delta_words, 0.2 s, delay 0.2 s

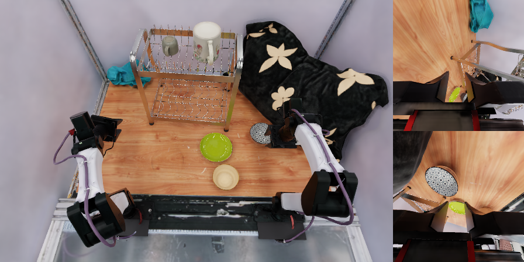R 289 820 441, 0 97 26, -1 26 -97, 44. L -339 770 490, -2 61 79, 24 -77 59, 44. Camera 942, -1 86 51, 100 2 0

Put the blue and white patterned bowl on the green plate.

R down 1 near 1 tipaway 0 close 1 L left 21 up 15 away 8 tipaway 2 ccw 2 open 1
